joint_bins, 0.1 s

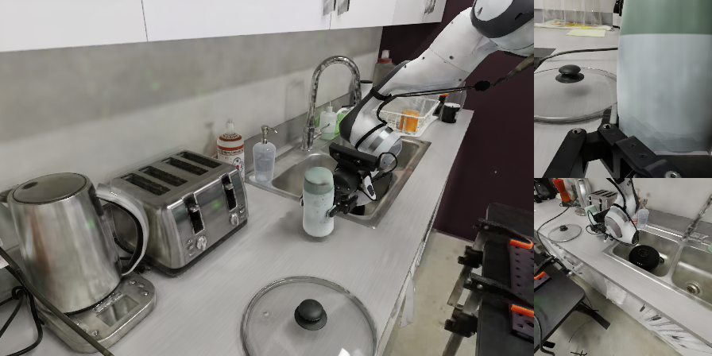R joints -45 67 19 -94 54 100 24, 551 -9 273, 14 98 -11, 99 -13 5, 73. Camera 296 624 703, 47 -75 -46, -84 -54 2

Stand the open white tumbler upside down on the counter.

128 129 128 129 128 128 128 96
